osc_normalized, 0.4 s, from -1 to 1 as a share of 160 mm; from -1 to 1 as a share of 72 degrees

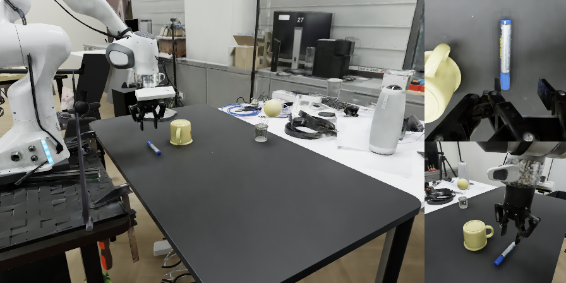R 369 105 99, 0 11 -99, -100 5 0, 50. Camera 20 -1013 492, 46 81 -37, 87 -49 -1

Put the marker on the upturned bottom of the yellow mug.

[-0.008, 0.008, -0.060, -0.030, 0.007, 0.020, -0.13]
